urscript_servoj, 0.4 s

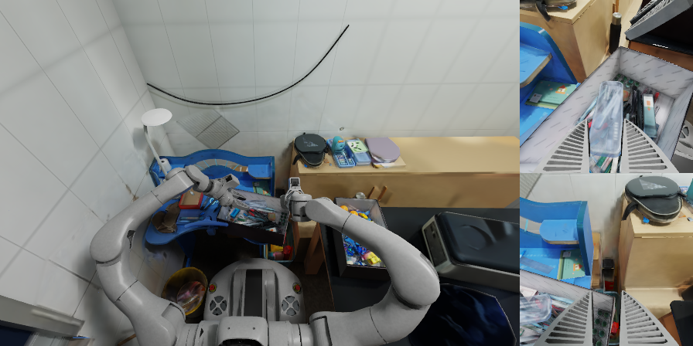R joints 100 -45 -147 -123 172 -22 -50, 552 -178 206, 67 0 -74, 0 -100 0, 38. L joints -61 49 109 -97 -84 55 -43, 543 33 172, 21 -56 -80, -94 -35 0, 49. Camera -73 -59 1041, 69 2 -73, 0 -100 -2
servoj([1.7491, -0.7817, -2.5703, -2.1467, 3.0035, -0.3917, -0.8703]) # right
rq_move(173) # right
servoj([-1.0587, 0.8470, 1.9093, -1.7006, -1.4645, 0.9571, -0.7431]) # left
rq_move(151) # left

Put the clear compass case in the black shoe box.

rq_move(170) # right
servoj([-0.9943, 0.8872, 1.9115, -1.8223, -1.5258, 0.9266, -0.5909]) # left
rq_move(166) # left
